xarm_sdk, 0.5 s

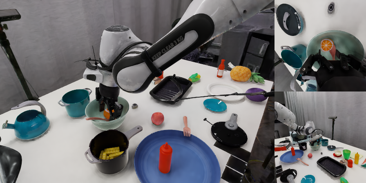R 755 275 47, 21 8 -97, -97 12 -20, 65. Camera 311 588 487, 56 -63 -53, -76 -65 -3
arm.set_servo_cartesian([755.1, 275.0, 47.2, -168.5, 5.9, -95.6])
arm.set_gripper_position(631)

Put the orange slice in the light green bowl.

arm.set_servo_cartesian([756.0, 273.6, 48.3, -168.5, 5.9, -95.7])
arm.set_gripper_position(634)
